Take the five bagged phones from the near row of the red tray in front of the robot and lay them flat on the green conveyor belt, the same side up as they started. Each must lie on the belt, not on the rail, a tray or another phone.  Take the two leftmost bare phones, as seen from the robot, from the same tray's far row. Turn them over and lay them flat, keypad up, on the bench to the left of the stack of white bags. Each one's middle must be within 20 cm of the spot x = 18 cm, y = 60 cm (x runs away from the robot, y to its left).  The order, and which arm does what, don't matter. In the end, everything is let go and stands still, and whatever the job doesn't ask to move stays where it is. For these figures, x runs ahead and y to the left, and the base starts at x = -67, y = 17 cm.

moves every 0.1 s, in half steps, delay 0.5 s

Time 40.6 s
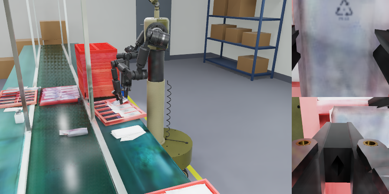C520 R458691779496596471411484458000e478617871 L445704771512599506452501588059e477625712 E500545

R504502500 L503462466
R504502502 L506454438
L511474404
L514498379
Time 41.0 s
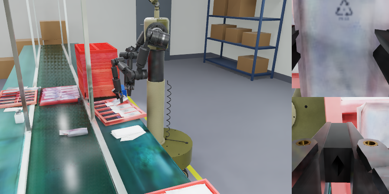C520 R464690782496596471411484458000e480619875 L446700771513599506452501588059e477625711 E500545

L513504371
L513502371
L515504371
L515504371
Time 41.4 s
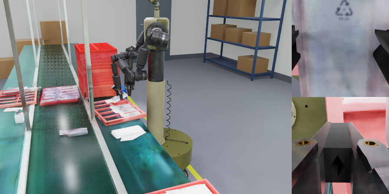C520 R464690783496596471411484458000e480619875 L446690763512599507453500588059e477626705 E500545

L513502371
L513502371e563480424
L505504372e569460431
R500494500 L501500374
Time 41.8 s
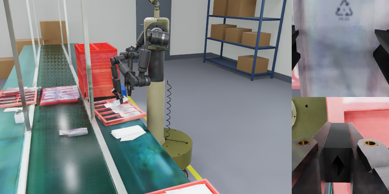C520 R464690783496596472411484458000e480619875 L449690736512599507453500588059e484629684 E500545

L468504385498500504490
R500508500 L434510396498502506490
R500510498 L416510403496502508490
R500508500 L413510407494502510490
